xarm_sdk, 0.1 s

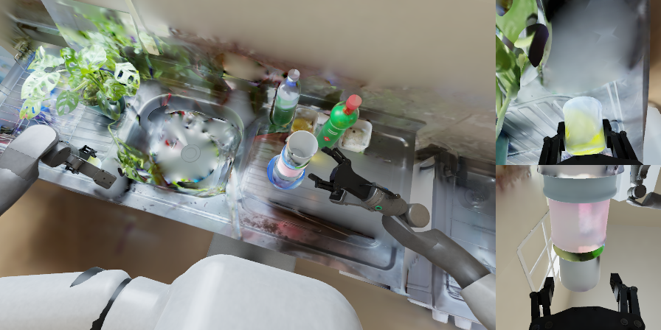R 369 -81 365, 22 96 19, -97 23 0, 72. L 239 608 189, 10 31 -95, -96 27 -1, 46. Camera 141 38 923, 30 8 -95, 27 -96 0
right.set_servo_cartesian([368.6, -80.8, 364.8, -0.6, 78.9, 76.3])
right.set_gripper_position(844)
left.set_servo_cartesian([239.0, 608.0, 189.1, -179.6, 19.0, -105.7])
left.set_gripper_position(543)

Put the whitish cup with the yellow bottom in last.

right.set_servo_cartesian([368.5, -80.9, 364.7, -0.6, 78.9, 76.4])
right.set_gripper_position(850)
left.set_servo_cartesian([242.3, 580.7, 209.5, -177.4, 11.2, -107.1])
left.set_gripper_position(17)
